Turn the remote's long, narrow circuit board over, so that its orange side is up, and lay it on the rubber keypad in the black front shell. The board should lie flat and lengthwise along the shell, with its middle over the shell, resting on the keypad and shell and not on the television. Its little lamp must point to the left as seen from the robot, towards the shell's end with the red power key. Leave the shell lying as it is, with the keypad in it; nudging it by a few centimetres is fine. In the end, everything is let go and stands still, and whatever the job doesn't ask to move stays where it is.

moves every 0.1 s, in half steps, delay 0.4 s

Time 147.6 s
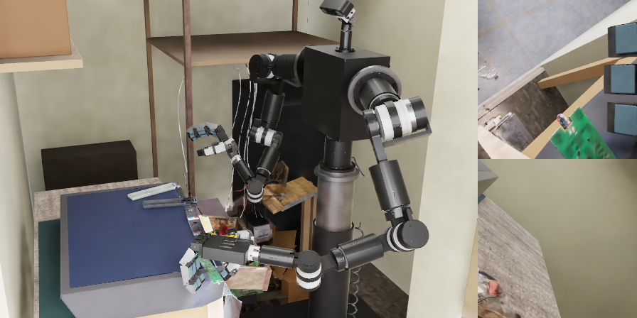C520 R456688808412536469534501406114e538687833 L483717598494600500409495459052e611680593

L501498498500498500500
L501496498
L501498498
hold
hold
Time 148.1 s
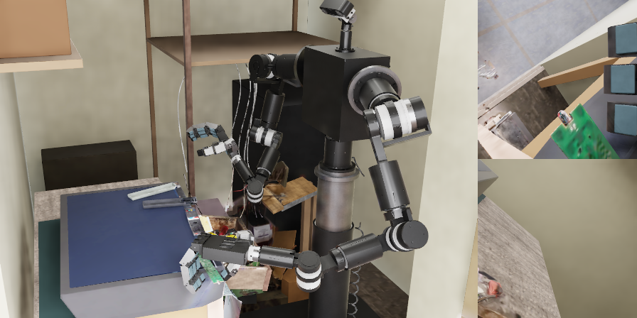C520 R456688808412536469534501406114e538687833 L482716598494600500409494459052e610681594

hold
L500498500500498500474
L500500500500498500474
hold
hold
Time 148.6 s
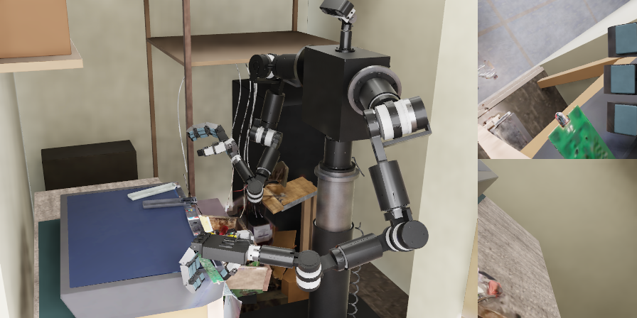C520 R456688808412536469534501406114e538687833 L482716597494600500409494459052e610681594

hold
hold
hold
hold
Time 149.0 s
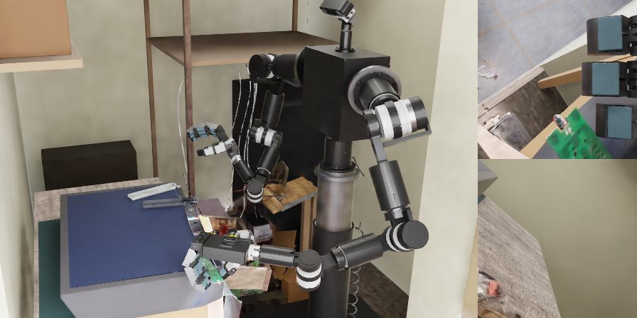C520 R456688808412536469534501406114e538687833 L482716597494600500409494458026e611681595

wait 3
R506496477501488496460 L495482513
R513492454503478492460 L490464526
R523488419507460488483 L495444549490508515500
R535480389507446486477 L501428573480516531500
R539480376508440484505 L516436583473524550500
R540478370507438481500 L528446581464530563500
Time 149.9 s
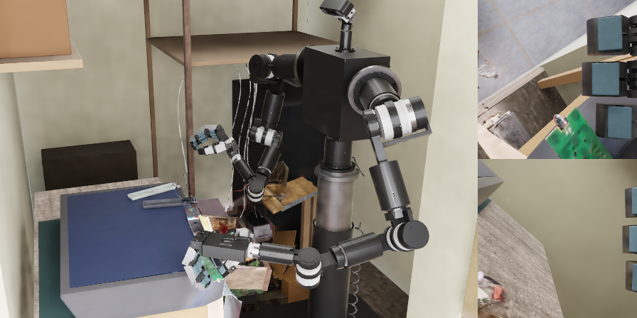C520 R457687804414537464539500408072e539686835 L482713599494600500410494457026e611681596

R538478369509436480500 L532446586464532568500
R539476372509436482500 L534446587465534566500
R539476372507438481500 L533448585463534565500
R540478370508438479500 L533448585462534567500e457502506
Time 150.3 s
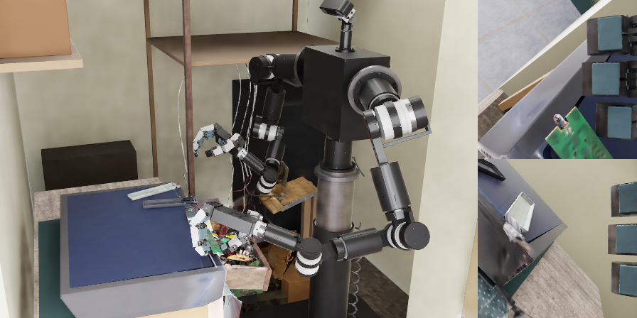C520 R464684781439548437571498430052e541684846 L483700614464592484411461476026e613684604

R540476370507436481500 L532446582462532567500e447500500
R540480370509436482500 L531446584462532567500
R538478369509436482500 L531448584461534566500
R540478370509436482500 L532448582459534566500
